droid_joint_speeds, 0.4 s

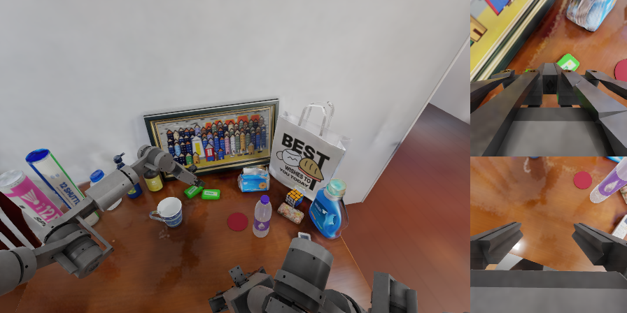R joints 122 -114 -132 -106 -7 117 34, 298 7 206, 37 21 -91, 49 -87 0, 74. L joints 42 94 -73 -48 -24 60 13, 758 161 79, 36 -37 -86, -71 -70 0, 0. Torso joints 13. Base. Camera 104 0 860, 73 1 -69, 0 -100 -1

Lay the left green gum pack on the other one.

[0.00, 0.00, 0.00, 0.00, 0.00, 0.00, 0.00, 0.00, 0.12, -0.27, -0.09, -0.36, -0.28, 0.30, 0.38, 0.09, 0.000, 0.000, 0.000, -0.006]
